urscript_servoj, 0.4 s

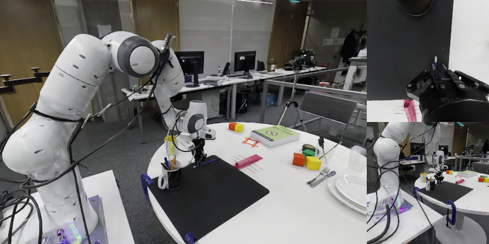R joints -7 37 19 -117 -23 151 27, 569 130 12, -1 0 -100, 0 100 0, 24. Camera 129 -579 578, 42 83 -36, 88 -47 -3
servoj([-0.1276, 0.6382, 0.3329, -2.0487, -0.3930, 2.6285, 0.4787])
rq_move(184)

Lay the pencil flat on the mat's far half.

servoj([-0.1786, 0.5124, 0.4004, -2.0671, -0.3278, 2.5220, 0.4165])
rq_move(167)
